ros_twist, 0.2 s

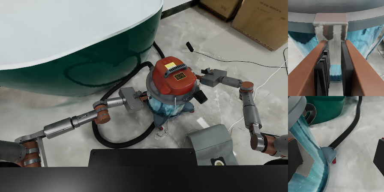R 748 -385 303, 67 57 -47, 60 -79 -11, 72. L 569 -14 309, 42 -80 -43, -89 -46 0, 10. Base. Camera 155 1 1029, 50 -1 -86, -1 -100 1

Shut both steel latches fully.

right_twist: {linear: {x: -0.006, y: 0.012, z: -0.001}, angular: {x: 0.01, y: 0.01, z: 0.01}}
right_gripper: {position: 0.072}
left_twist: {linear: {x: 0.004, y: -0.006, z: 0.000}, angular: {x: 0.00, y: 0.00, z: 0.00}}
left_gripper: {position: 0.010}
cmd_vel: {linear: {x: 0.000, y: 0.000}, angular: {z: -0.01}}
